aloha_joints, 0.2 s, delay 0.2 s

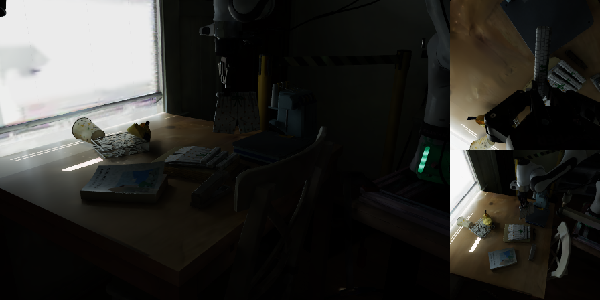R joints 41 19 -10 -107 1 127 -33, 540 334 220, 4 0 -100, -90 43 -3, 18. Camera -438 1104 449, 75 -58 -33, -62 -79 0
[0.721, 0.325, -0.173, -1.863, 0.024, 2.213, -0.572, 0.21]

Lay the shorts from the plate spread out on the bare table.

[0.707, 0.580, -0.195, -1.473, 0.103, 2.041, -0.337, 0.00]
